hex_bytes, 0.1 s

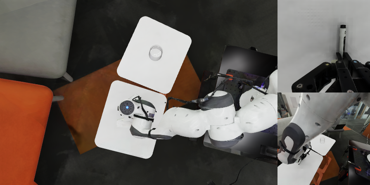R -56 1438 37, 0 100 0, -100 0 6, 10. Camera 1453, 0 100 10, 100 0 0

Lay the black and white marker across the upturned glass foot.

77B7D4700800800800FFD
